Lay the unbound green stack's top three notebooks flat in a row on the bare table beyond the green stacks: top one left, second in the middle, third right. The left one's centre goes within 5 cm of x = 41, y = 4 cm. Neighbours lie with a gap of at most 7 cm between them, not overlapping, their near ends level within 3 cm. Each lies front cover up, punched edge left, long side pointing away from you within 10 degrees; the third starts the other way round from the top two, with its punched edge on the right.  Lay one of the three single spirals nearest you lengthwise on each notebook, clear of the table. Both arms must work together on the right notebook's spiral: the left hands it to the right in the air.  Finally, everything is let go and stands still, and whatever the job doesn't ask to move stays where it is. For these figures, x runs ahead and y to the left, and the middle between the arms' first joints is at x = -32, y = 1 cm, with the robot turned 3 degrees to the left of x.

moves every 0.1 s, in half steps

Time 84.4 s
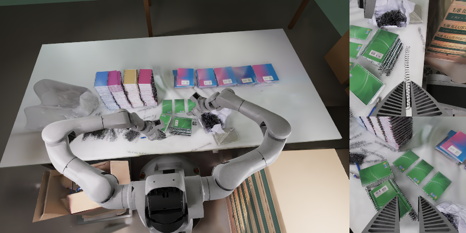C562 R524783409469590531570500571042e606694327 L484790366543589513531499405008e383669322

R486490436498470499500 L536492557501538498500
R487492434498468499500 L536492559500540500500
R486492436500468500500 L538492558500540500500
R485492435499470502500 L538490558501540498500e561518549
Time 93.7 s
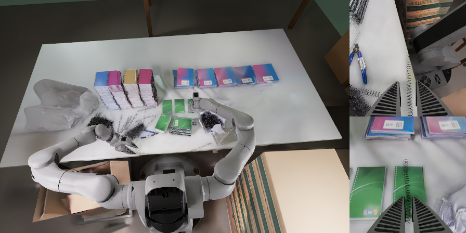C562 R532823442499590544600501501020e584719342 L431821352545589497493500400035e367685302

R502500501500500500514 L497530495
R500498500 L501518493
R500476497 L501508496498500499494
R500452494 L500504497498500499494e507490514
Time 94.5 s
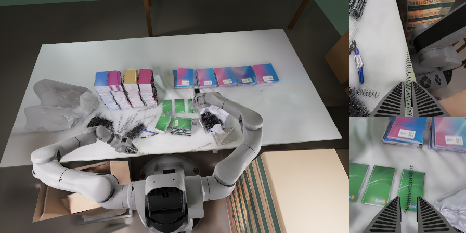C562 R532808438491591541598500520036e591710341 L431824351546589497494500400011e369684305

R503434481497462497500 L502480504499494502492
R502438479497464497500 L507458514499488502495
R505454475497470500500 L512438526500484500495
R505466475497474500500 L512432529500482500495e495464472
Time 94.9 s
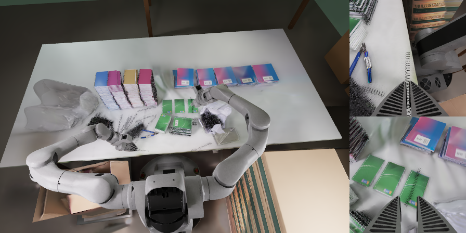C562 R533797434483591536590500543036e594703340 L433816353546589499502498400006e367681301

R508474472497476497500 L514428530501480498495e496462473
R504482483498484499500 L510450529504488501504
R504486480498484499500e511502491 L513458540504486501500
R505486470498478499500e516502484 L524458543500478500500
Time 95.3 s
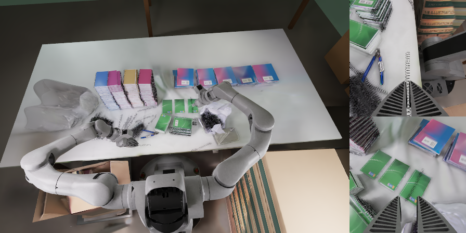C562 R535793432480592534584499554036e596701338 L436808358546589504511499401006e367677298

R507492461497476500500 L524454549502476501500
R509494461497476500500 L527470552502474501500
R511492459498474499500 L532482558500472500500e525468545
R509492461498476499500 L530496549499476502500e528472550
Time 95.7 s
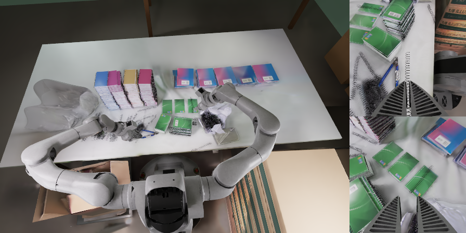C562 R537793423474593528572499570036e601700334 L444800372545588515533500406006e370671303

R508492462498478499500 L526500553499478504500
R508494462500476500500 L530502557497474503500
R507494464499476502500 L528508547497476503500
R507494464499476502500 L527510546499476502500
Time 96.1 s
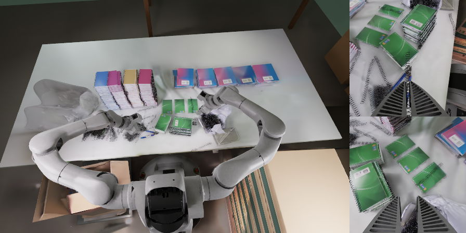C562 R540793415471593522559499581036e605699329 L451799385541588523549500413006e376669313

R507494464502474501500 L530508551499474502500
R507494464502476501500 L528508550497476503500
R507494464500476500500 L528510550497476503500e529514543
R507494461500476500500 L530508554499474502500e530520541
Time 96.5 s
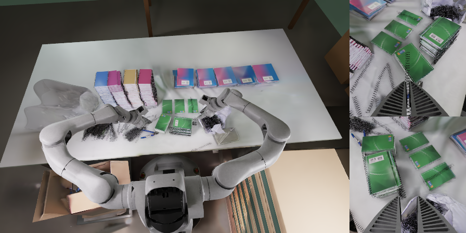C562 R543793407468593516544499590036e608699324 L458798398536588531565501424006e382670321

R505494463500476500500 L526516540496476502500
R508494462500476500500 L529512546496476502500
R508494462500474500500 L533508554499476502500
R507496464500476503500 L530508551499478502500
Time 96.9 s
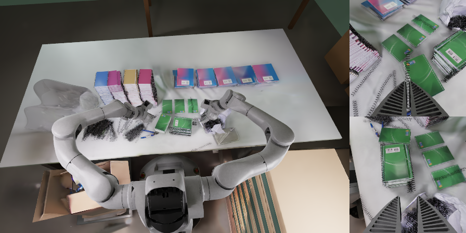C562 R545793400466594510527499596036e611699319 L464799409530588536578499437006e390672330

R505496463500476503500 L534506552499476502500
R508496460500474500500 L538502561500474500500
R508496462500476500500 L536502557500476500500e547524534
R508496462500476500500 L535504555502476501500e548528533
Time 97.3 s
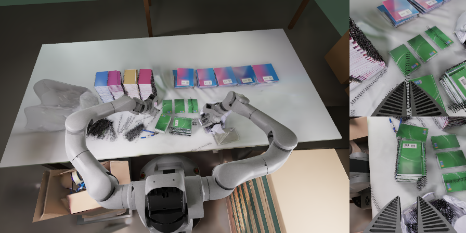C562 R548793392465594504510499600036e613700315 L471798423523588542588499452006e400676337

R509498458500474500500 L534512550499474502500
R507498461500476500500 L536508551499476502500
R507502461500476500500 L538502558500476500500
R508508460500474500500 L539502559500474500500
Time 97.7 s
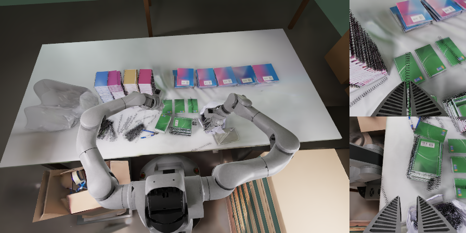C562 R550793385466594498492499600036e614701312 L478799435515588545595499470006e412680343

R508510460497476500500 L537504555500476500500
R509524455497474500500 L534524547500474500500
R510540454500470500500 L531542544500470503500
R508536460500476500500 L527542530499478502500
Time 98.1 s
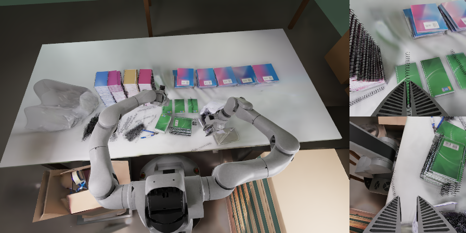C562 R552799377467594492473499596036e614703310 L483804445506588547599499489006e428687347

R503542466498482499500 L521550512500484500500e549552504
R503556469498482499500 L506564505500482500500e537558500
R500560469499482502500 L498576499499482502500
R500540479499488502500 L501548498499490502500
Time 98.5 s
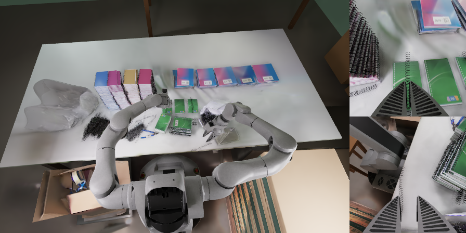C562 R553808371468594487462500592036e614704310 L484815447501588547600499501006e436697347

R499532483500490500500e495492512 L503528500502494501500
R499532486500490500500e496490515 L500520503502494501500
R498516506504490501500 L499518502
R497518500503492500500 L499514502500498503500
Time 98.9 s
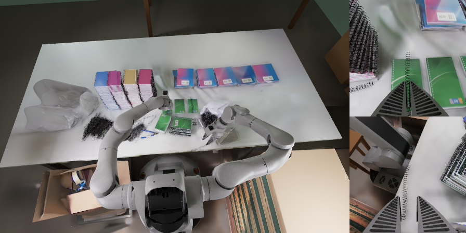C562 R553814368469594485456500590036e613704312 L485820447499588547600498504006e439700347

R499520492 L499510502
R499516492500496500500 L499508502502498501500
R500514494 L497506503
R500512494500496500500e496488515 L497504503
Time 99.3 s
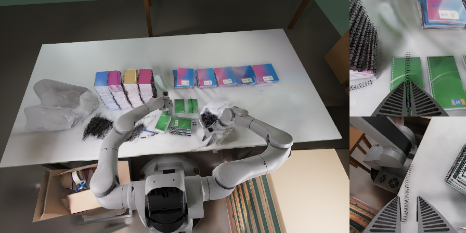C562 R553818366470594484454500589036e613704312 L485822447499588547600498506006e441701346

R500512494e496484515 L499504504500498503500
R494498513502496501500 L499504504
R494500508 L500504500
R494502500 L500504497
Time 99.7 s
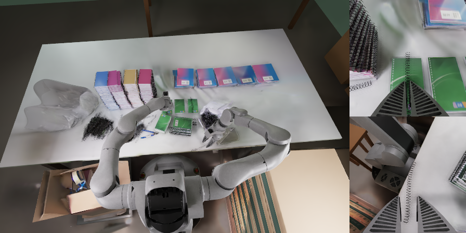C562 R553820366471594484452500588036e612702315 L484822448498588547600499507006e443702346

R494500498
R496500499
R496500499
R494500500
R494498500
R496498499
hold
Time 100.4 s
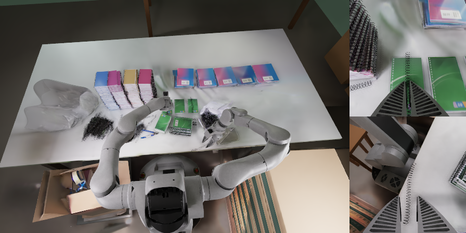C562 R553820366470594483452500588036e612702315 L485823448498588547600499507006e443702346

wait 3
R493516496502494501500 L500500500502500501524
R488534493502490501500 L500500500502500501524
R496532492500492497500 L497498500500500500515
R504520495 L495496503
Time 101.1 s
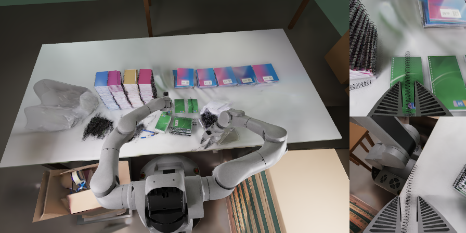C562 R550824365470594482448500586036e611703317 L484823447497588547600499507027e442702346

R507510501500498497494 L498472499
R509506502501500498494 L501450496
R506502502501500498488 L502432494
R506502502501500498488e498488506 L501424490
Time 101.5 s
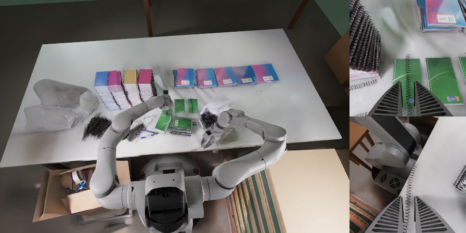C562 R551825364470594482449500586022e611703318 L485814445497588547600500506027e436697347

R504502501501498498488e498486509 L500426487
R498494512503498500490 L491430482501502498500
R502500501500500500492 L482432475501506498500
R501502498500500500494 L478436476501506498500e447442492
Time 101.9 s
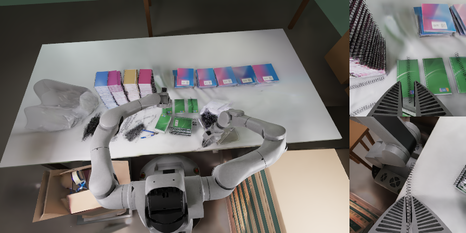C562 R551825365471594483448500585009e611702318 L483802440499589546600500503027e424689347

R498484506500504500495 L466450472500512500500e441440487
R493468512500508500495 L456454468501518498500
R491460516500508500504 L450466463500518500500
R489450519500510500500e503476500 L446478462500518500500
